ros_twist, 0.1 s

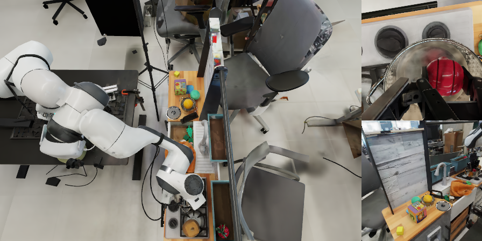R 638 -375 82, -11 0 -99, 10 100 -1, 46. Camera 632 -429 1096, -2 40 -92, 100 5 0

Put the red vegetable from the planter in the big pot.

twist: {linear: {x: -0.002, y: -0.003, z: -0.024}, angular: {x: 0.00, y: 0.00, z: 0.00}}
gripper: {position: 0.006}
